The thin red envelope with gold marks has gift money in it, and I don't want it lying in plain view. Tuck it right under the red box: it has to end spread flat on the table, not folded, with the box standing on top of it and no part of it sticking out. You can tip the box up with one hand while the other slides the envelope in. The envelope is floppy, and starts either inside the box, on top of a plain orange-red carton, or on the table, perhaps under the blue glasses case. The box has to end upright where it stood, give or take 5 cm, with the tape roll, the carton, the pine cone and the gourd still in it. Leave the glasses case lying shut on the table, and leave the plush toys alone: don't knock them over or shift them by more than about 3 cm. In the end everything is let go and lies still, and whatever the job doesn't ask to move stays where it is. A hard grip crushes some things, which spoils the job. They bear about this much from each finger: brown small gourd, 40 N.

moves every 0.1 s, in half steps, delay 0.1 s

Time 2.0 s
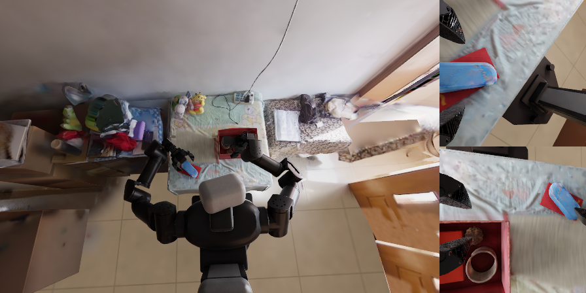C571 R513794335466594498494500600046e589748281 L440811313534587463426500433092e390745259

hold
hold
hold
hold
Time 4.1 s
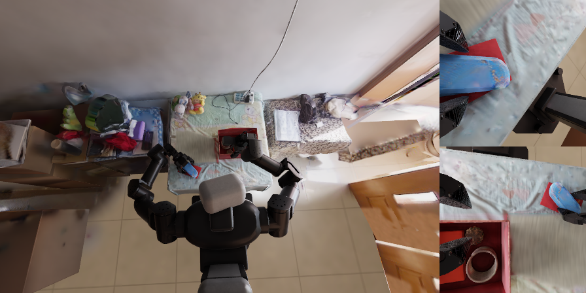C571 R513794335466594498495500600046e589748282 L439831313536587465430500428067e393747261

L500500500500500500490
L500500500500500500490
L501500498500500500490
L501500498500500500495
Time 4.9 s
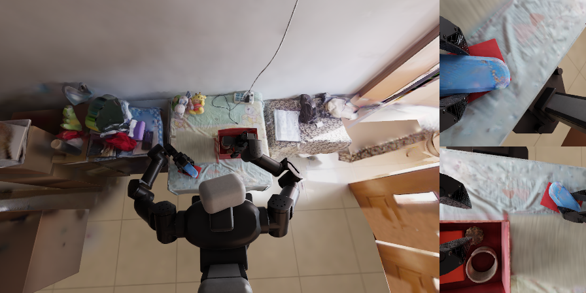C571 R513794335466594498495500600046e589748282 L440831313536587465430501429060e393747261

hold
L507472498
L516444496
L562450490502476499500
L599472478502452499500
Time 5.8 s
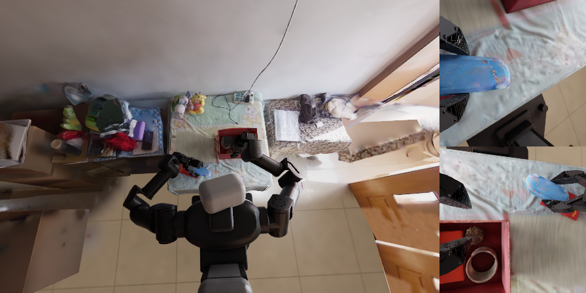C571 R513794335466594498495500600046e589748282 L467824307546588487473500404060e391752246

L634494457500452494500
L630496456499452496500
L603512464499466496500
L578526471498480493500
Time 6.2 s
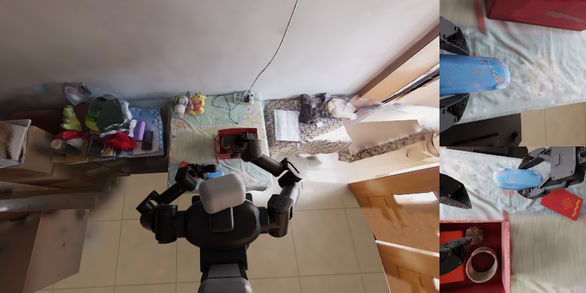C571 R513794335466594498495500600046e589748282 L490825301549587504505501400060e402762239

L533540487499490498500
L517540491
L506526495498500499516
L505508497498500499516
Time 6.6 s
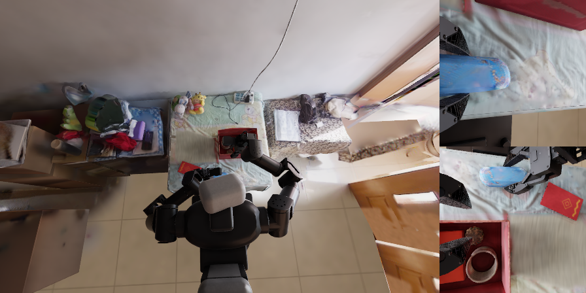C571 R513794335466594498495500600046e589748282 L494833299549587505510500401062e408766236

L504498501500500500514
L502496501500500500506
L504498499
L504498499
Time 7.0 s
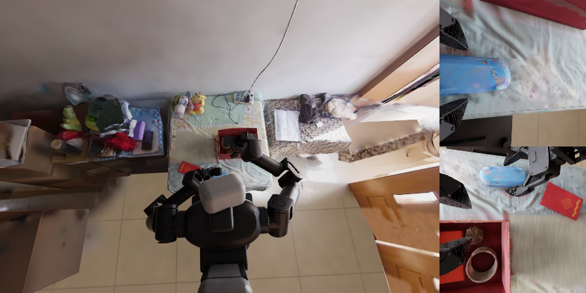C571 R513794335466594498495500600046e589748282 L494833299549587505510500401076e408766236

hold
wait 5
L499462502
L498426501
L454424520504510499507
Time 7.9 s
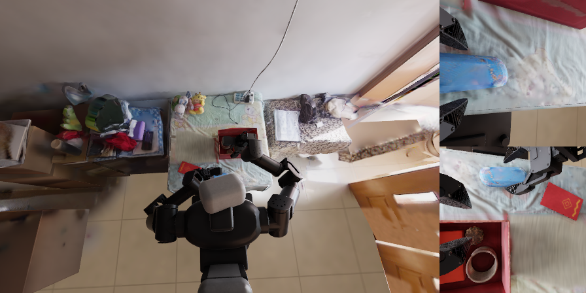C571 R513794335466594498495500600046e589748282 L494826299549587504510499401076e405764237

L410446529502518499507
L365476547503518503509
L357492551503520503506
L352506547503520505507
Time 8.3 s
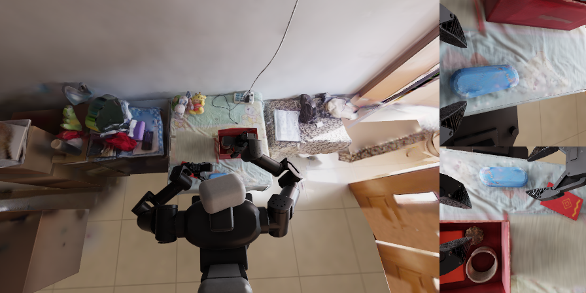C571 R513794335466594498495500600046e589748282 L478818303552586497495500400084e395757239

L352506547503518505505
L353512543501520504506
L354516546501520504500
L361524545501518502500e491482524
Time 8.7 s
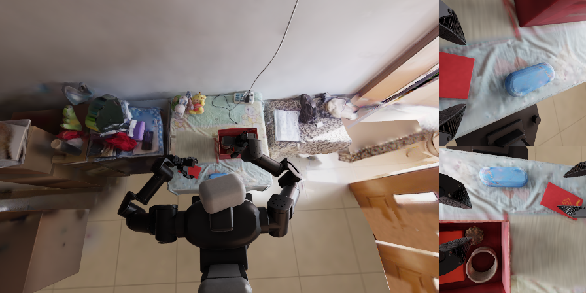C571 R513794335466594498495500600046e589748282 L448820311549586488476500403091e384746241

L368526541501516502500e505496533
L400524532499512502500
L429518527499508502500
L467510513
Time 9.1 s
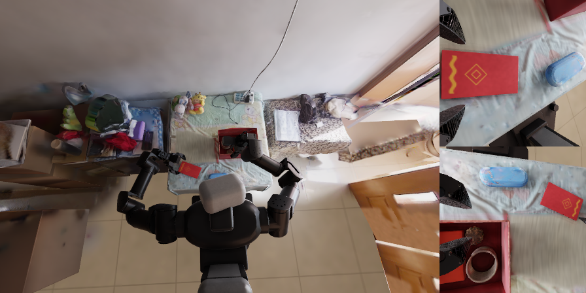C571 R513794335466594498495500600046e589748282 L427824317547586483465500406092e384745246

L488504505
hold
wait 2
L503522497
L507542496
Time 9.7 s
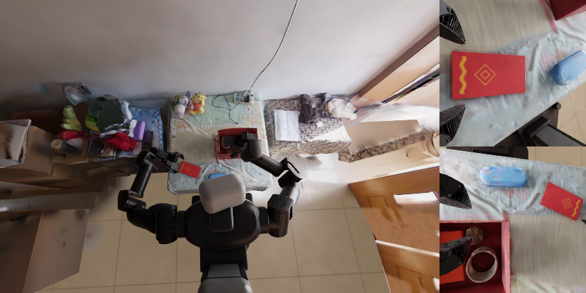C571 R513794335466594498495500600046e589748282 L426826318547587483465500406092e385745248

L511544493
L507536496500498500500
L502526501
L502522499
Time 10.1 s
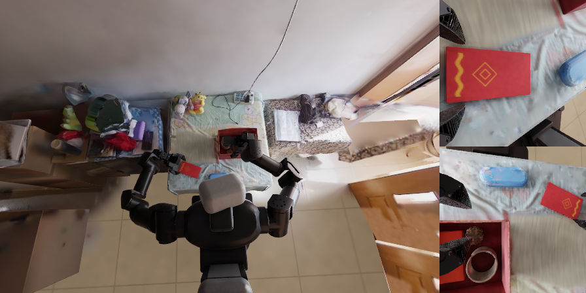C571 R513794335466594498495500600046e589748282 L427834317547587483465500406092e388748249

L500520500
L500518500
L499510502
hold
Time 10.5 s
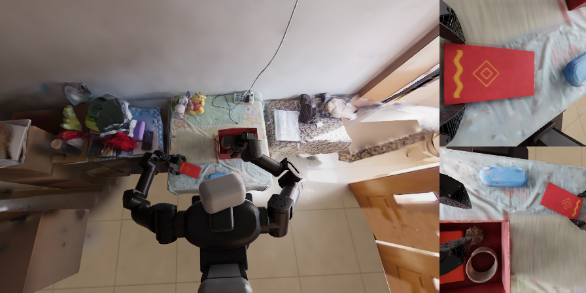C571 R513794335466594498495500600046e589748282 L428837317547587483465500406092e389749250

hold
hold
L500506500
L500510500
L501510498
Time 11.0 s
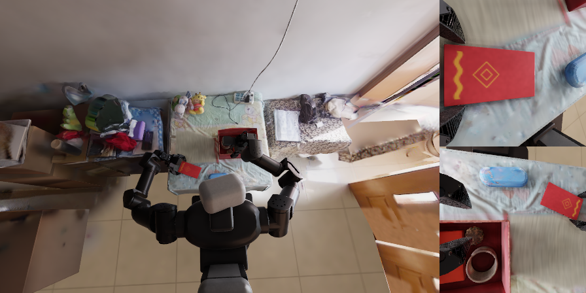C571 R513794335466594498495500600046e589748282 L428837317547587483465501406093e389749250

L499510496
L499510496
L499510496
L499510496
L499510496
L499510496
L499510496
L499510496
L499510496
L499510496
L499510496
L499510496
R490524499 L497500497
R480548496 L497490497
R474572490 L497490497
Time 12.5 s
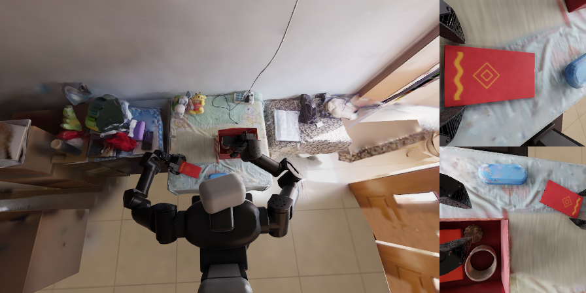C571 R512796336466594499495499600046e588749281 L428837317547587483465500406093e389749250

R472580489e483522487 L496492501
R478566489498500501479e488514490 L496496501500498500492
R484548491498500499480 L498498501500498500492
R493524496500500500460 L498498501500500500493
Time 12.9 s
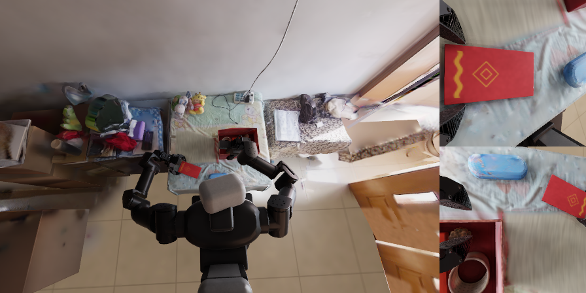C571 R507809335466594499495500600036e585753279 L427836317547587483466500406090e389749250

R495510494500500500469
R501502496500500500481
hold
hold
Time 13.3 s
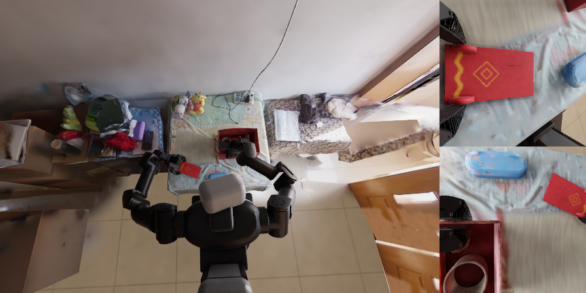C571 R506811334466594499495500600004e584754278 L427836317547587483466500406087e389749250

hold
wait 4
R508480500499500510497 L528498517499492491500
R518460501498500520497 L558498535496482484500
R527446506498502527497 L587498552496476480500
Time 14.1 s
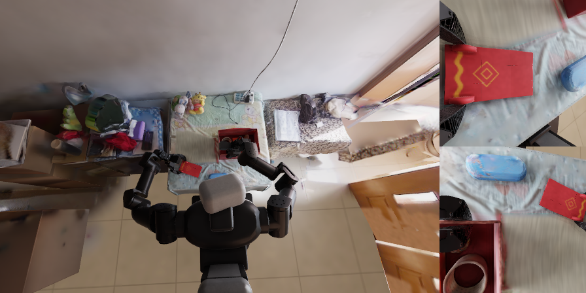C571 R507809334462592497494500600004e586754276 L430836319550585484470500405087e390750251

R532444506500502527497 L597498559496474478500
R536446505500502527497 L601496560497474476500
R538448507500502527497 L598496557496476478500
R533458508499502523497 L576498544497482482500
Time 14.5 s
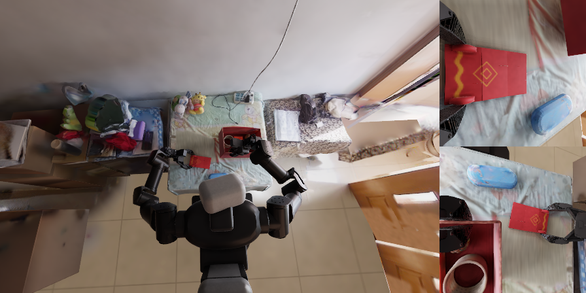C571 R512798334444583496494500600004e595753269 L449835330565576492488501401087e399755255

R527468506500504519497 L558498535498486487500
R515482505499502510497 L528500517500492494500
R507494504 L513500506
R499496502
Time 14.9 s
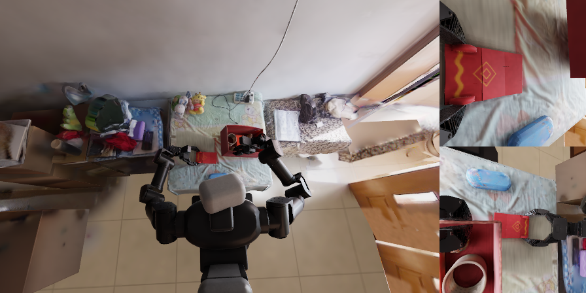C571 R517793334436577496495500600004e598753264 L458835336571570497496501400087e405758258

hold
hold
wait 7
L532498520499496496500
L563498540499490491500
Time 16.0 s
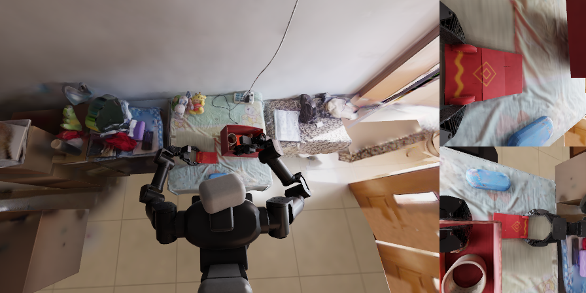C571 R517793335436577496495501600004e598753264 L460835337572570498497500400087e407759259

L594496556500486487500
L603498561500486487500
L610496559500486485500
L611496555502486488500
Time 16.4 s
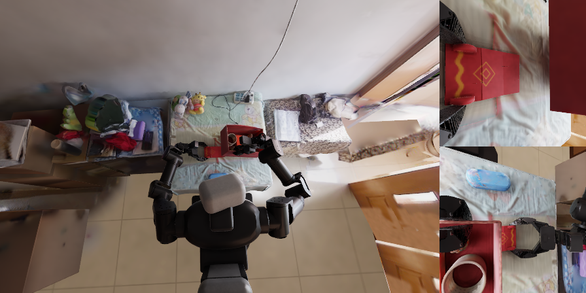C571 R517793335436577496495501600004e598753264 L480834350578563507508501400087e418761266

L614498539500492492500
L617496527
L600496516
L581496510
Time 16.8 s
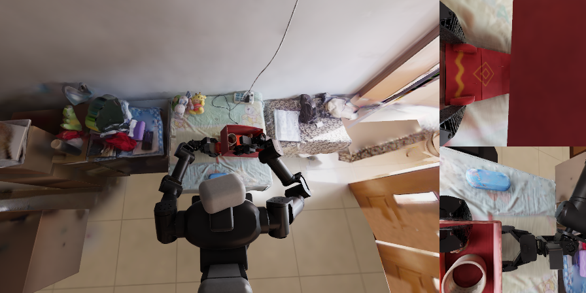C571 R517793335436577496495501600004e598753264 L502834356580560510512501401087e431760272

L561500506
L555500506
L530500503
L510498501e498494508
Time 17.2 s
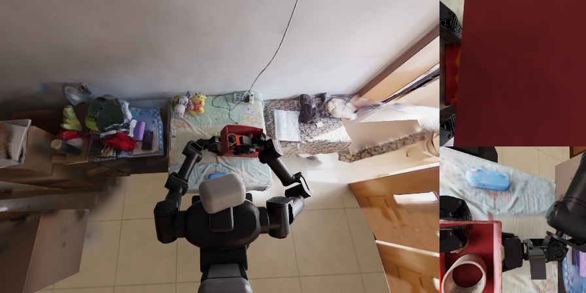C571 R517793335436577496495501600004e598753264 L512834357580560509511500401087e437759275

Le490496505
L496502501
hold
L498500501499500502506
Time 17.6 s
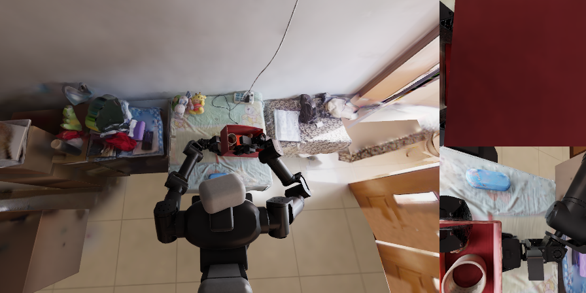C571 R517793335436577496495501600004e598753264 L512834357579560509511500401087e437759276

L498498501500500500506
L471480498500500500505
L444466493
L406460492
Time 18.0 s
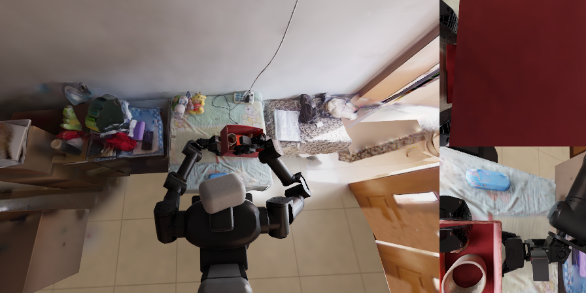C571 R517793335436577496495501600004e598753264 L509832356579560509511500401092e433759274

L386460488e406498467
L380468489e411492469
L385476486
L418482488
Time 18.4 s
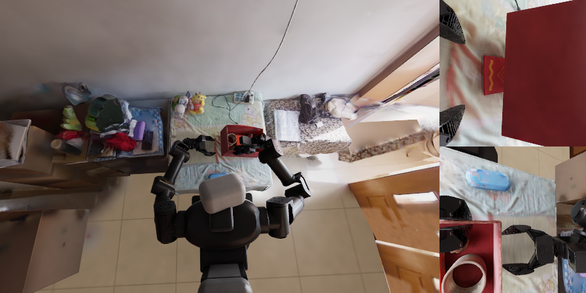C571 R517793335436577496495501600004e598753264 L487824354579560509511500401092e417759268

L439486496
L472492496
L490498499
hold
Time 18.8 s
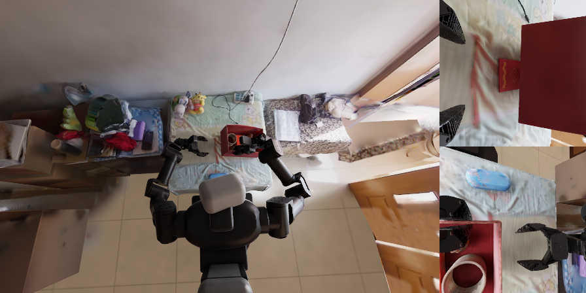C571 R517793335436577496495501600004e598753265 L477822353579560510512500401092e411758265

hold
R485522500502500488497
R469542499503500476497
R454556492501498471497
R455560490501496469497
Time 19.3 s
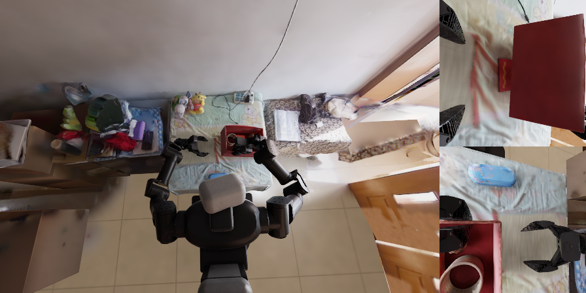C571 R512800335447585498496500600004e594753269 L477822353579560510512500401092e411758265

R464552493501498471497
R471542491499498477497
R482532497500498481497
R488528498501498484497
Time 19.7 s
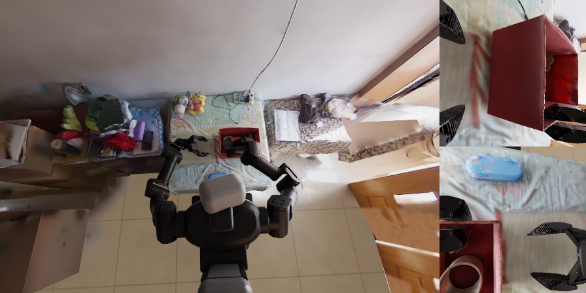C571 R507808334461592498496500600004e587753276 L477822353579560510512500401092e411758265

R494516498500500492497
R499508498
R502504499
R504504499
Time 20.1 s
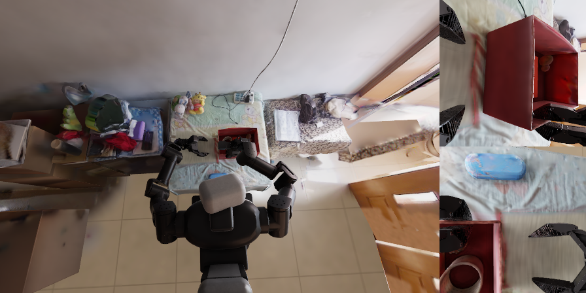C571 R506810334465594498495500600004e584753279 L477822353579560510512500401092e411758265

R502504499
R502504499
R502504499
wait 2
R502502501501500498527
R502502501501500498527
R499500498500498500522
R499500498500500500509
hold
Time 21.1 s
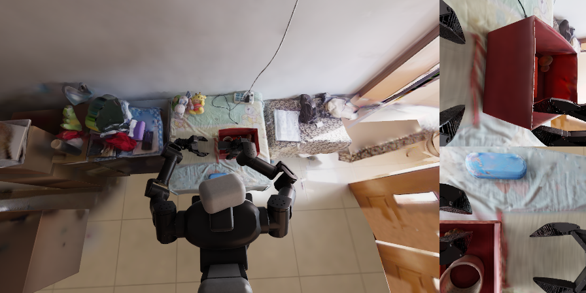C571 R506810334466594499495500600028e584753279 L477822353579560510512500401092e411758265

hold
hold
hold
R515462500500498500510
R527426502500500500510
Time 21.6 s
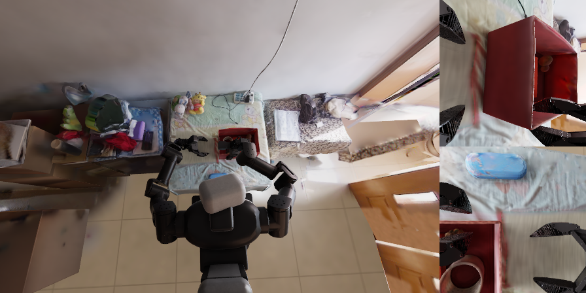C571 R507808333466594497495501600032e586751280 L477822353579560510512500401092e411758265

R540390512502502501534
R543374511502500501529
R536394513504500501540
R526422512504500501534e536440526
